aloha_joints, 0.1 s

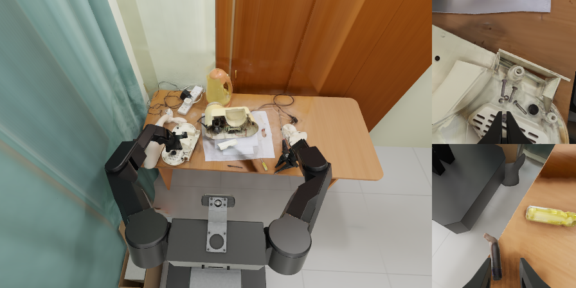R joints -68 31 109 -31 29 47 -83, 474 -314 23, -33 62 -71, 88 48 2, 24. L joints 64 -33 -73 46 42 -64 -29, 549 225 72, 10 -46 -88, -98 -19 -2, 3. Camera -139 -5 1194, 54 3 -84, 4 -100 0
[1.120, -0.577, -1.267, 0.796, 0.735, -1.119, -0.507, 0.03, -1.188, 0.540, 1.909, -0.541, 0.513, 0.815, -1.448, 0.24]

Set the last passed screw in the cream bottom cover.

[1.106, -0.550, -1.273, 0.763, 0.690, -1.124, -0.452, 0.00, -1.172, 0.535, 1.914, -0.528, 0.515, 0.812, -1.453, 0.24]
